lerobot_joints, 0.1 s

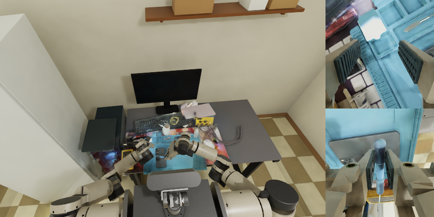R joints 157 -114 30 57 53 -87 -12, 403 -6 91, 6 36 -93, -99 16 0, 14. L joints -119 -110 147 -72 9 83 -29, 551 121 54, 51 -10 -85, -47 -86 -18, 49. Camera -122 31 1206, 66 -3 -75, -8 -100 -3
{"right_j1.pos": 157.4, "right_j2.pos": -113.8, "right_j3.pos": 30.5, "right_j4.pos": 56.9, "right_j5.pos": 53.3, "right_j6.pos": -87.2, "right_j7.pos": -11.9, "right_grip.pos": 18, "left_j1.pos": -119.4, "left_j2.pos": -110.4, "left_j3.pos": 147.2, "left_j4.pos": -71.9, "left_j5.pos": 9.3, "left_j6.pos": 83.4, "left_j7.pos": -28.8, "left_grip.pos": 65}

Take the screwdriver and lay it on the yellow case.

{"right_j1.pos": 157.4, "right_j2.pos": -113.8, "right_j3.pos": 30.5, "right_j4.pos": 56.9, "right_j5.pos": 53.3, "right_j6.pos": -87.2, "right_j7.pos": -11.9, "right_grip.pos": 0, "left_j1.pos": -124.1, "left_j2.pos": -110.1, "left_j3.pos": 145.6, "left_j4.pos": -72.5, "left_j5.pos": -2.0, "left_j6.pos": 87.2, "left_j7.pos": -16.3, "left_grip.pos": 66}
